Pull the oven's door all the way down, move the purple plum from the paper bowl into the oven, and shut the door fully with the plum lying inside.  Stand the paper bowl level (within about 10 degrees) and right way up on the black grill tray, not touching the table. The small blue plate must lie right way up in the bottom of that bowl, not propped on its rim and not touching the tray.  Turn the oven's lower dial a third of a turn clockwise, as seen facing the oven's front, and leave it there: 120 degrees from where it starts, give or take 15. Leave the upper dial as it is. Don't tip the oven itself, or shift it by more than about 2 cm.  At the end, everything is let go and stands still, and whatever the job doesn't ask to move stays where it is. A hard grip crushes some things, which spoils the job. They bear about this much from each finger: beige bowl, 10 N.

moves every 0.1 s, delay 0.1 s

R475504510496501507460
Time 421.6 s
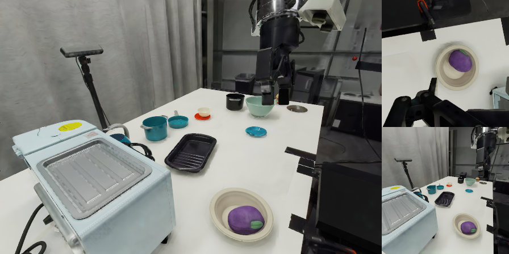C528 R545539344500594465432474431088e644444308

R451509521491501515460
R430513529486501521461
R419515535484501522471
R413516539484501523481
R410516540484501523491
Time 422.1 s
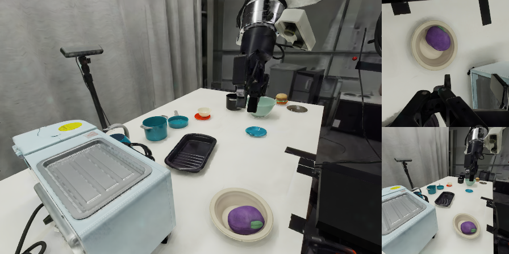C528 R528542351479587455438453437051e634443316

R410515539485500523500
R411515539486500523500
R414514538487500523500
R417513536487500522500
R441508527490499515500
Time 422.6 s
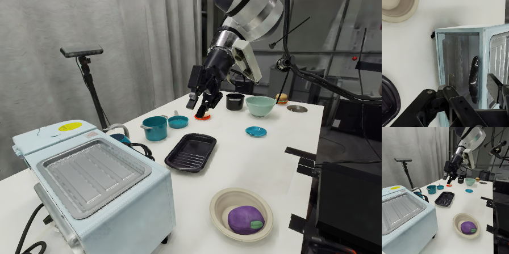C528 R498548363454567442454426450046e609447331

R464503519494498509500
R481497511496498505500
R490491505497498504500
R494489503498499503500
R496491502498499503500
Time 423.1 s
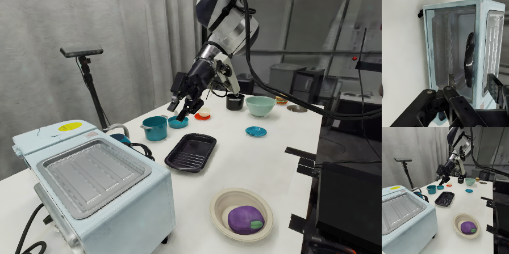C528 R487551368449560438461420455046e597453338

R498495502
R499498501
hold
R499502500
R499502500
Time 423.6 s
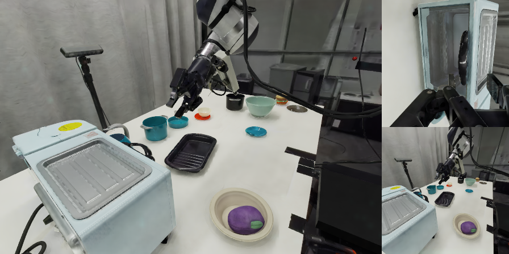C528 R486549369448557437464418456046e597453338

hold
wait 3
R495514501505500496500
R490528503510499492500
R488535503512499490500
R485543504515499487500
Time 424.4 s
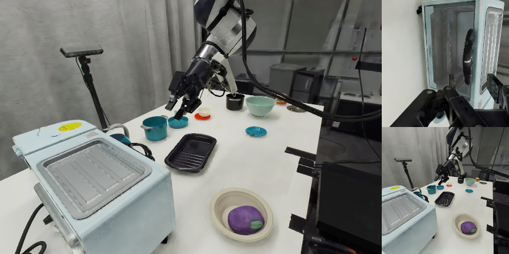C528 R485553369450561438462420453046e595454339

R484547505516500486500
R485541506515500487500
R484542507515500486500
R484543509516500486500
R485539510515501487500
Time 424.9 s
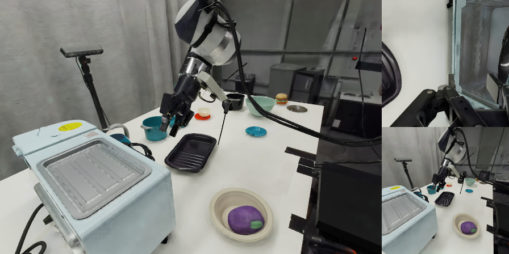C528 R480568370460576449454435440046e587459338

R483541510516501487500
R483543511517500487500
R484538511516500488500
R484540510516501488500
R484543509517501488500
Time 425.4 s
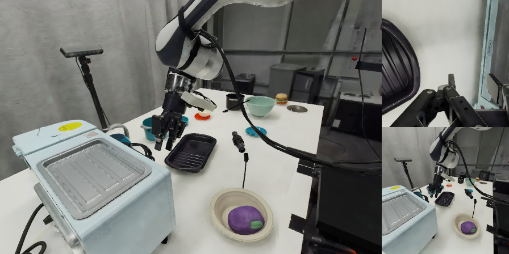C528 R475583371473589462447454429046e578465337

R487534508514501490500
R488535505514501491500
R489534504514501491500
R492526505512501493500
R493525505510501495500
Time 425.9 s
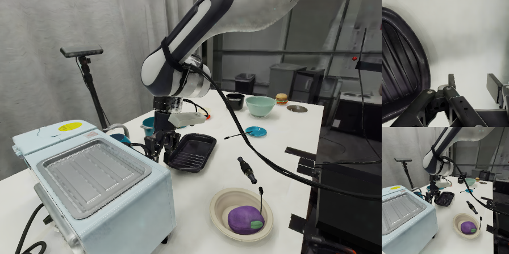C528 R472597371485596475443471424046e569473334

R494522506508501497500
R496516507507502498500
R497514509506502499500
R498512509505501499500
R498508508504501499500
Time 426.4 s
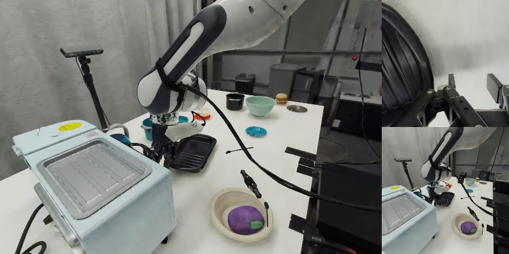C528 R472606371488597480441477422046e565478332

R500504509504501500500
R501501510504501500500
R501499511503501500500
R503498511
R504498511
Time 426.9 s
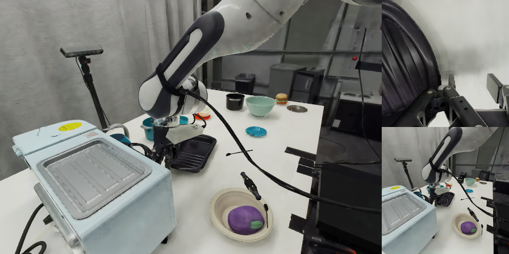C528 R472608373488598481441478423046e565479333

R504498511
R503498509
R503498506
R502498504503499500500
R501498503503498500500
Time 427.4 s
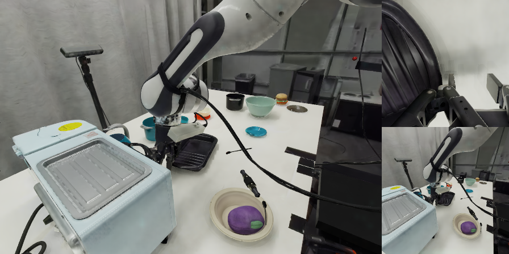C528 R473608375488598481439478424046e565479334

R501498503503498500500
R501498503503498500500
R501498503
R501498501
hold
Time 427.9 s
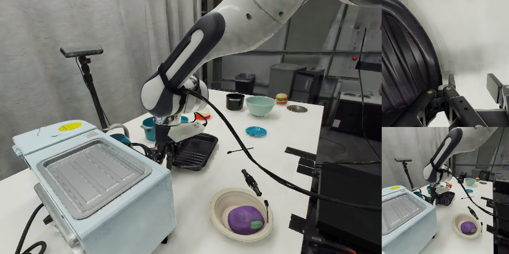C528 R473608376488598483441480422046e565479334

R501499498
R501499498
R502499497
R502499498
R502498498
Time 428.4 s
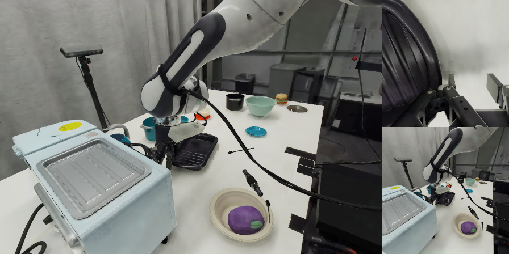C528 R473608376488598484441480422046e565479333

R501498498
R501498499
hold
hold
hold
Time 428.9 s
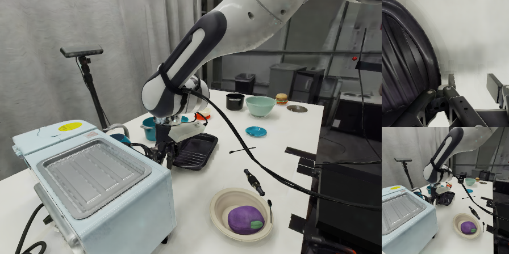C528 R474607376488598484441480422046e565478333

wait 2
R497487498
R496473495
R497459493494501504500
R502450490489501507500
R507453490485501509500
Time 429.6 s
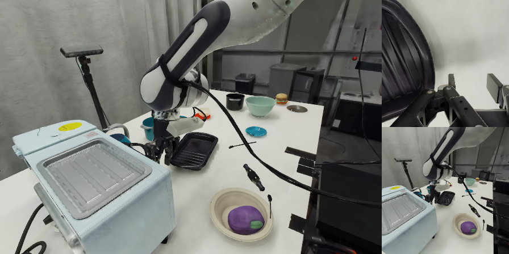C528 R472601375486598483441478422046e568475333

R510459491484500510500
R510465491484499511500
R509469490484498511500
R507471489484498511500
R506470489485498511500
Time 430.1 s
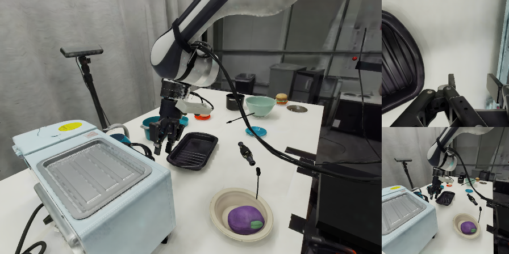C528 R475587374475592468444460428046e576467337

R505469490485499511500
R504468491485499511500
R503468490485499512500
R501468490486499512500
R500469489486499512500
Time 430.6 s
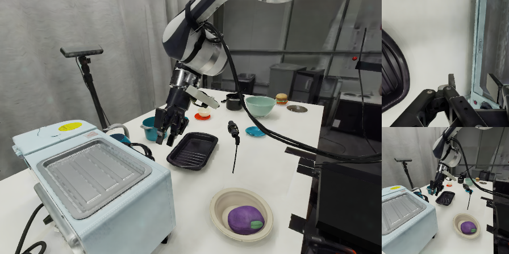C528 R477577371466582454449443436046e582463340

R500469488486499512500
R496462481484499513500
R493455475482500515500
R487463471484500514500
R484474469487500512500
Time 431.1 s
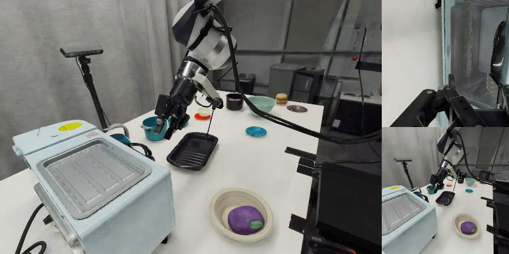C528 R476565365456568441458426447046e587460341

R482491471492500509500
R482503475495500506500
R483509482497500505500
R485508492498501504500
R484509496499501504500
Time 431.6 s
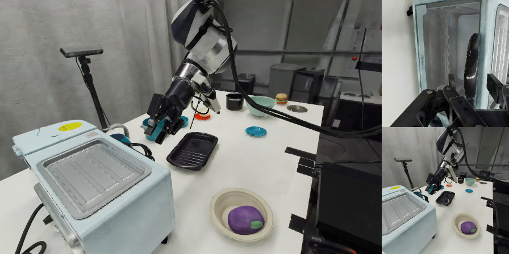C528 R473563354453560435463420453046e587459340

R484509498499501504500
R483509498499501503500
R483508498500502503500
R483507499500502503500
R482506499500502504500
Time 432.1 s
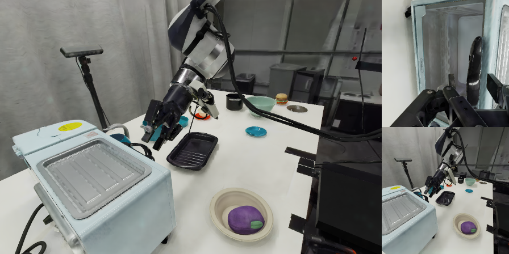C528 R471566351453560435463420453046e586460340

R483506499499501504500
R483507499499501504500
R485506501499501503500
R485504504499502503500
R485502505499502503460
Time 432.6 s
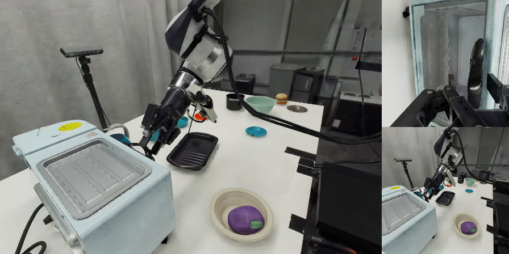C528 R470567349454559434463420453046e585461340

R485501506499502504460
R486501506499502504460
R486502506500502503466
R490505507501501502476e493506503
R490506507501501502479
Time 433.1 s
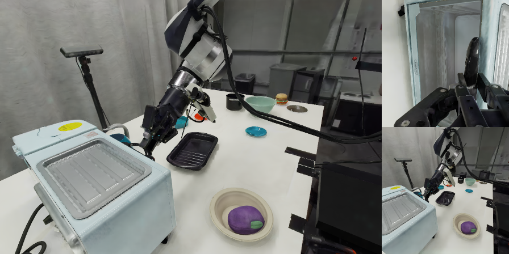C528 R469566349453558434464419454022e585461340

R490506507500501502479
R490506507500501502479
R490506507
R490506507
R490506507
R490506507
R490506507
R490506507
R490506507
R490506507
R490506507
R490506507
R490506507
R490506507
R494507512
R497509516
R503512524
R509516531
R516522540
R522528548
R525537553503501501490
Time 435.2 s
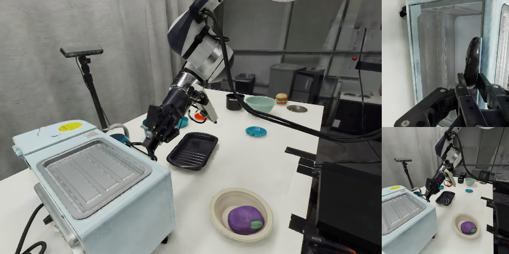C528 R471567351452556432465417456022e585461341

R527544555504501501490
R520542547505501500490
R518547543506501500490
R515551540507501500490
R512552535507500499490
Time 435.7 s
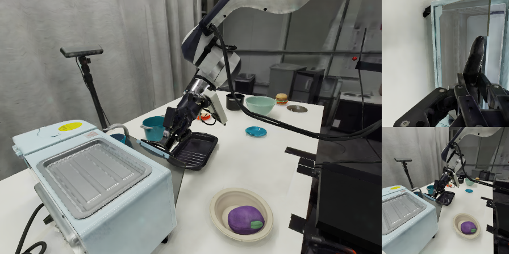C528 R480573363451554432465416459023e585464347

R507551529506500499490
R500538517504499500510
R493525507502498500516
R488513501501498501520
R487507499501498501510
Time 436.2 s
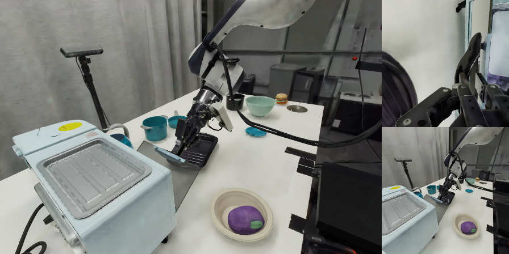C528 R486586371450558435463418455021e583468351

R488504499
R488503499
R488503499
R488503499
R488503499
R488503499
R488503499
R494496507
R501488515
R503479517
R506470518501499500500
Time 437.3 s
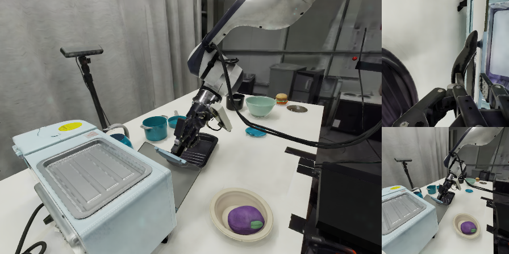C528 R485586373450558436464419454027e583468351

R499459504502499498500
R491450490503499496500
R484453477505499494500
R481460469506499493500
R481487469508500492500
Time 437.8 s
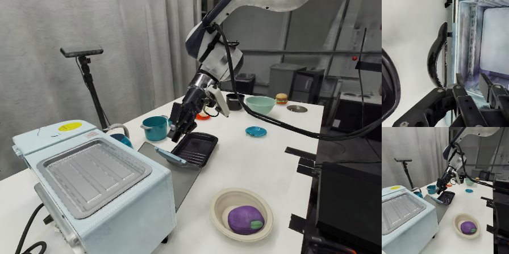C528 R482572372452562438463421450027e586463347

R483511470510500491500
R490523478508501492500
R495535486509501491500
R498542495511501490500
R503547506512501489500
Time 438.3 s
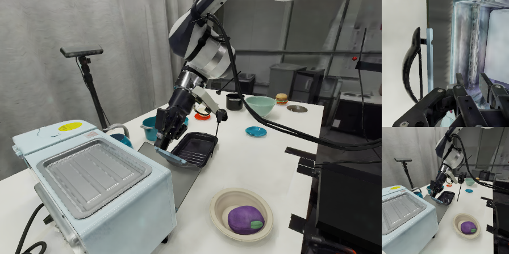C528 R476575362458573445457431441027e584461340

R506547511512501489500
R506539513510501490500
R506534513507501493500
R504529512505501495500
R503526511503501496500
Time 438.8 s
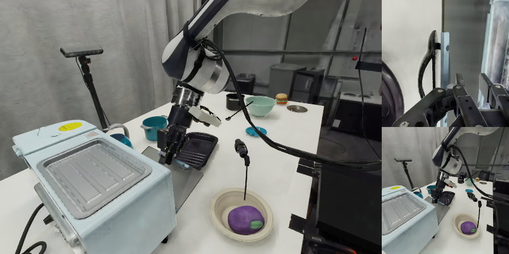C528 R478590363466583455450444434027e579465339

R502520509503500497500
R500517507502500498500
R498515507
R498514506
R497514506
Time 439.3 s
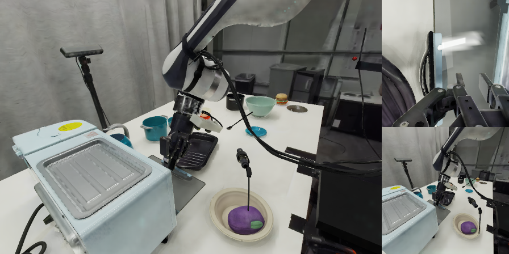C528 R480596364468585457448447433027e577467339

R496514506
R496514506
R495512506
R495511506
R495511506
R495511506
R495511506
R495511505
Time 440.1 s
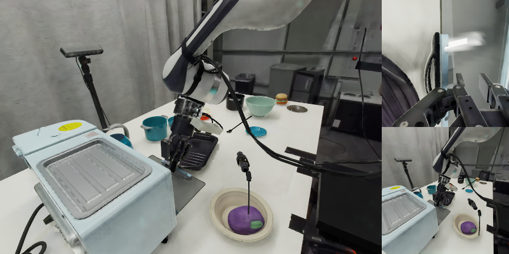C528 R480598365468585458448447433026e576468340

R496511505
R497511504
R498511504
R499511503
R499511503
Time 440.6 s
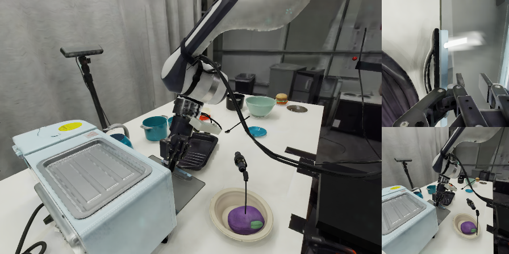C528 R479598365468585458448447433026e576468340

R499511503
R501492505
R503473507
R511460501502496497540
R520449492503492495540
R537453473507484488540
R553462458510478483540
R566472447513474480533
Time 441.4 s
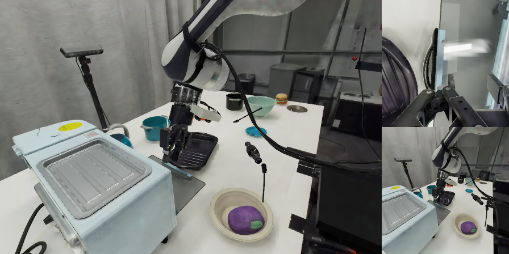C528 R483589365477589460454454424052e580464337

R572478443514472479524
R575480443515471478514
R577480446515471478505
R577480449515472479500
R576479452516472480500
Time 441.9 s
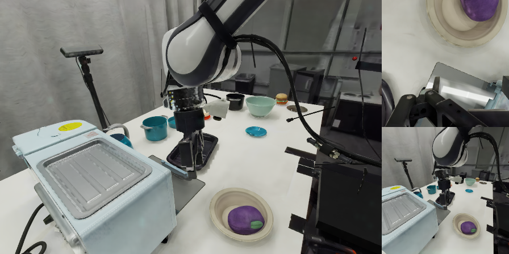C528 R504585345515596477481480404080e588455326

R576479453516472480500
R575479453517471480500
R555482469512481486500
R535484485508490493500
R521486501505497497500
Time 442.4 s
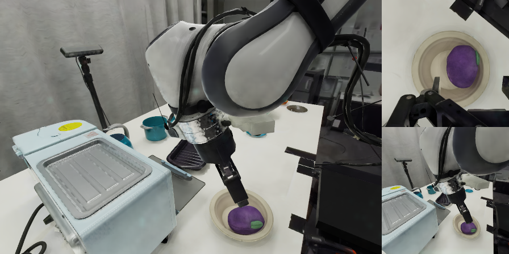C528 R526582326540591503514497401081e596450317

R515487509504500498500
R512488508503501499500
R511488506503502499500
R509489504
R507492502
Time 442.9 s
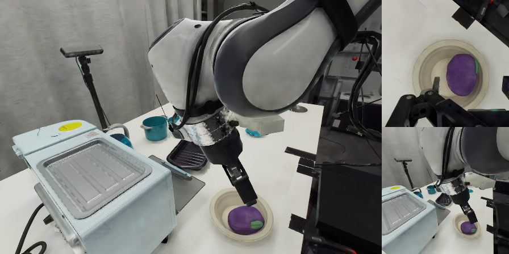C528 R529580327542591506516499401081e598449317

R504496501
hold
hold
R498502499
R498502499
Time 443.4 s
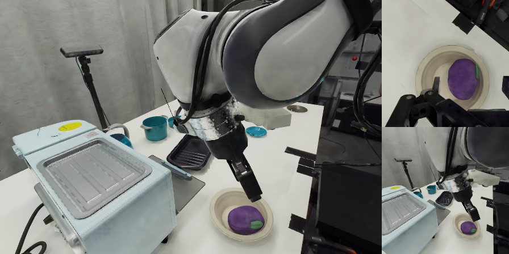C528 R531578328542590507515501401081e601448317

R497502499
R497502499
R497502499
R497502499
R497502500
R497502500
R497501500
R497501500
R497500500
R498500500
hold
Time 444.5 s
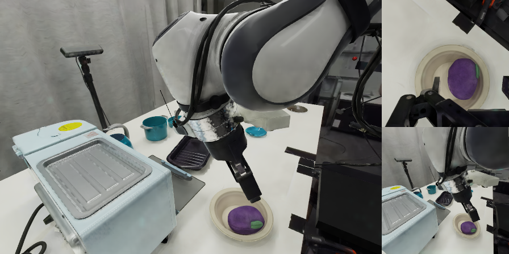C528 R530578328542590507515501401081e600448317

hold
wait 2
R502519500
R504539501499501500500
R506552501
R509557501499502499500
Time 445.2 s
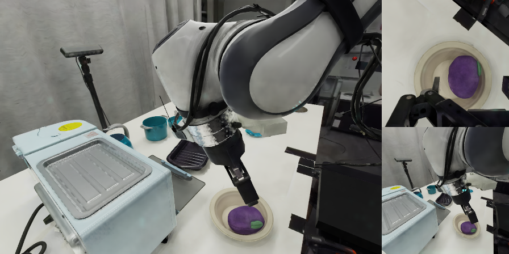C528 R530583328542591507515501401081e597450317

R509552501
R507545500
R505535499
R504527498
R503515497
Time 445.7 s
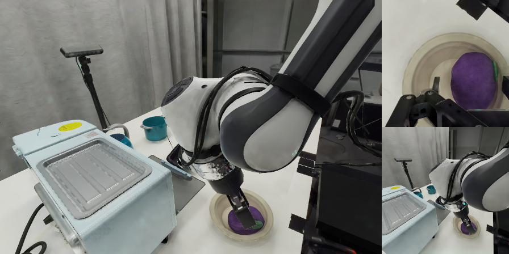C528 R532601329543590507515501401081e587455317

R503507497
R502502497
R502499497
R502499497
R502499497
R502499497
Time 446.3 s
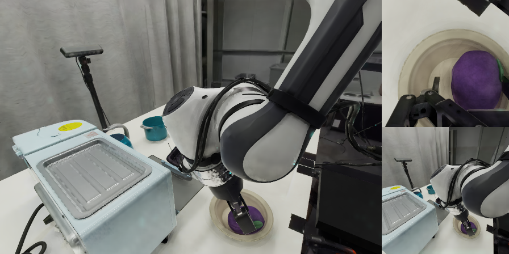C528 R532604329543590507515501401081e584457317

R502499498
R503499498
R503499499
R502498499
R502498499
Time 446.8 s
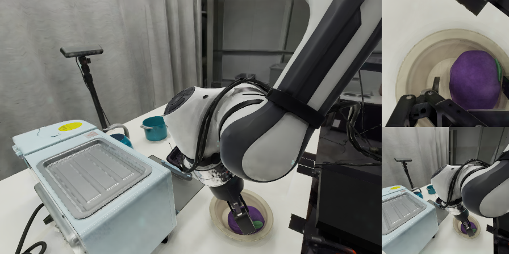C528 R532605328543590506513500401081e585457317

R501498500
hold
hold
hold
hold
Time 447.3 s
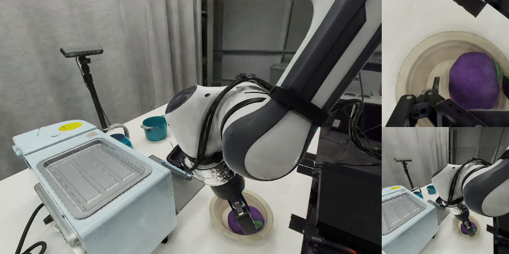C528 R532604328542590505513500401081e585456317

hold
R500500500500500500460
R500500500500500500460
R500500500500500500460
R500500500500500500460
R500500500500500500460
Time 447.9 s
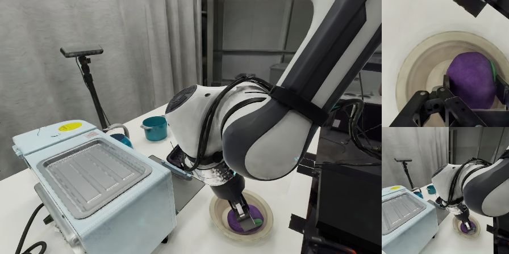C528 R532604328542590505513500401054e585456317

R500500500500500500460
R500500500500500500460
R500500500500500500460
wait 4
R500485500
R500470500
R500456500
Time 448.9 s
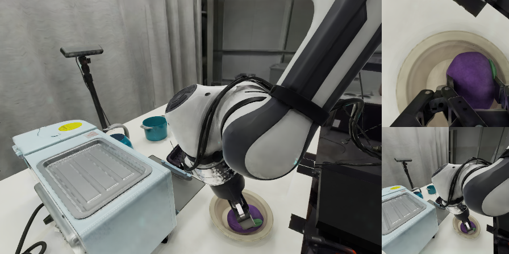C528 R532603328542591505513500401050e586455317

R502447500
R503458500
R504473501
R505488501
R505497501
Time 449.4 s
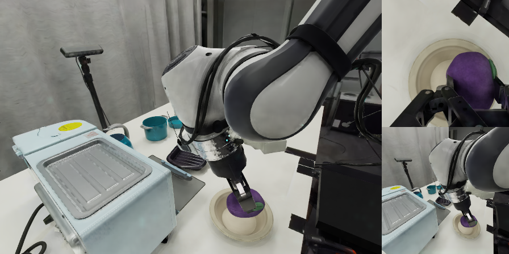C528 R531589328540591505512500401050e595451317

R505500501
R502499501
R500499502
R499499502
R498500502
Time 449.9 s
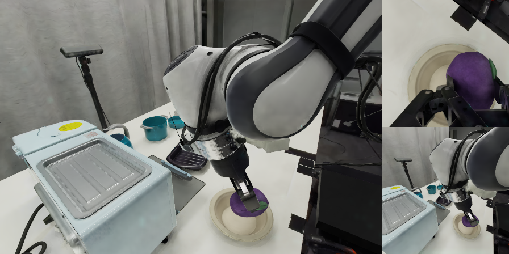C528 R533589328542591505512499401050e596450317

R497500502
R497500502
R497500502
R498500502
R498500501
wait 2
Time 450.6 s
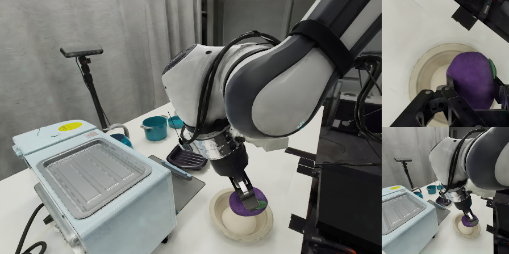C528 R532589328542591505513500401050e596450317

hold
hold
hold
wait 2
R498492512498510499490
R496484524495521497490
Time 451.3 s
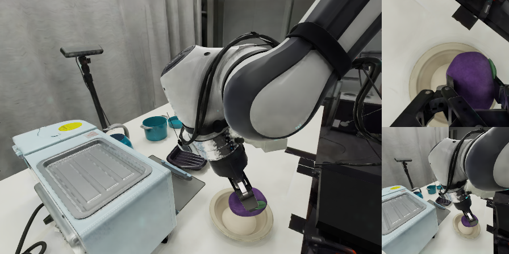C528 R532589328543590505513500401050e595451318

R492479532493530496490
R489477535491535496490
R485480532490537496490
R483482528490537496490
R480486524490537495490
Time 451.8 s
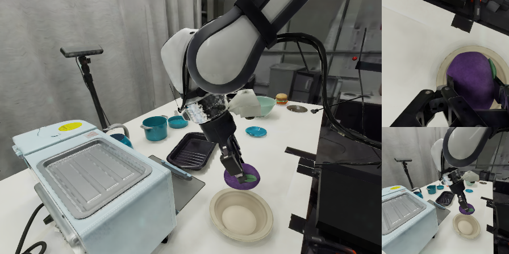C528 R531580342545588483478492403050e594452323

R478488522489536494490
R474491520488536494490
R472493520488536494490
R469495519488536494490
R468497518488536493490
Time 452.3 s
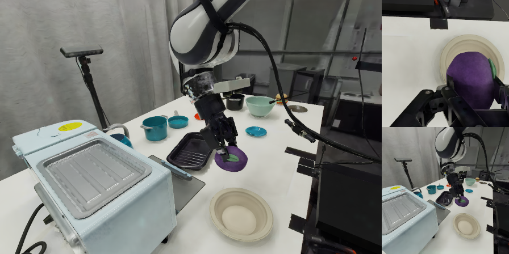C528 R525575351537581454439484423050e588456331

R466498517487536493490
R465499517487536493490
R463500517486536493490
R463501517484535494490
R462501517483535494490
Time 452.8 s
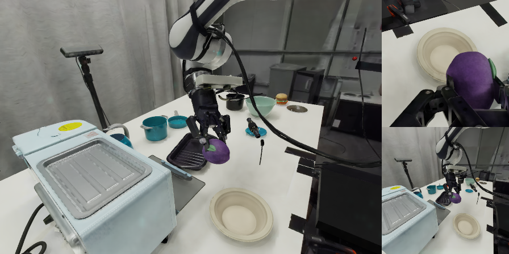C528 R515574357518569430411481458049e581463340

R461502517483535494490
R460504516483535494490
R459505514482535494490
R457508511481534494490
R455510510480534494490
